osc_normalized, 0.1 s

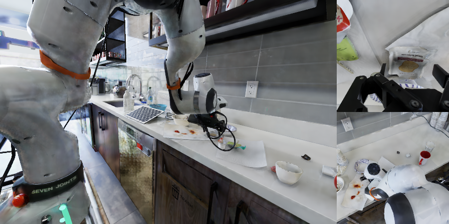R 662 -38 25, 49 8 -87, -14 99 1, 84. Camera 17 -424 289, 63 75 -21, 77 -64 3

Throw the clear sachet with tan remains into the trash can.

[0.000, 0.000, 0.000, 0.000, 0.000, 0.000, -0.92]
